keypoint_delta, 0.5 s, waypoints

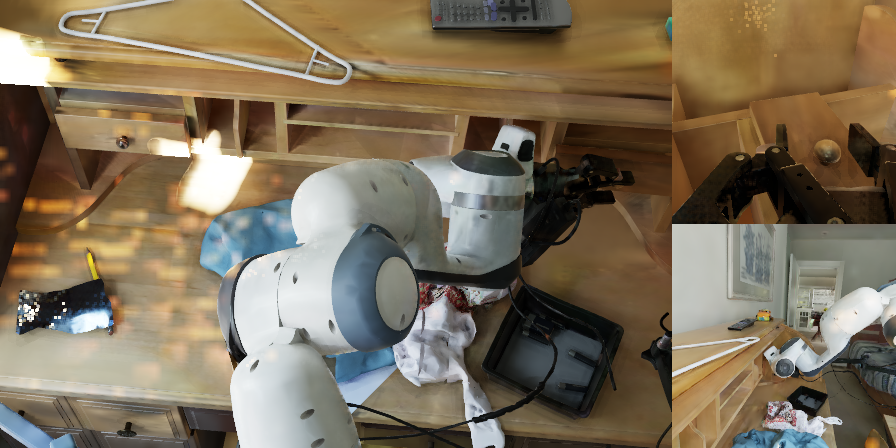R 422 1149 832, 94 27 19, -28 96 3, 46. Camera 1352, 0 83 56, 100 0 0

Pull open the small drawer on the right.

R506509510499504504501495504
